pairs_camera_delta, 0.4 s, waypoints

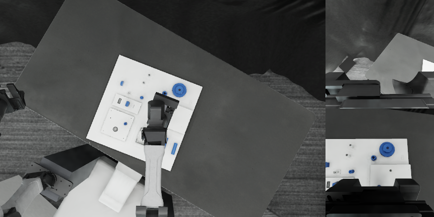R -13 44 1144, 15 -36 92, 93 36 -2, 32. L -529 -46 975, -10 -70 71, 99 -11 4, 74. Camera 1194, 0 -5 -100

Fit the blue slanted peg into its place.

R: position x=-1 y=-5 z=-28 rotation rx=+3.6 ry=-0.2 rz=-0.1 grip=-32 | L: position x=+0 y=+0 z=+0 rotation rx=-0.1 ry=+0.1 rz=+0.0
